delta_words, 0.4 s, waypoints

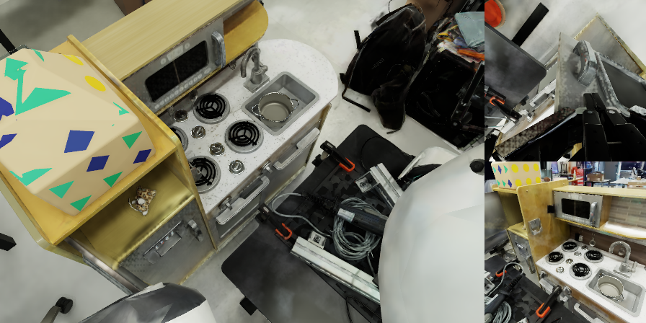R -133 558 6, 2 97 24, -100 1 4, 0. Camera 976, 0 89 45, 100 0 0

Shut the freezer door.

R right 24 down 13 away 52 tipaway 1 ccw 5
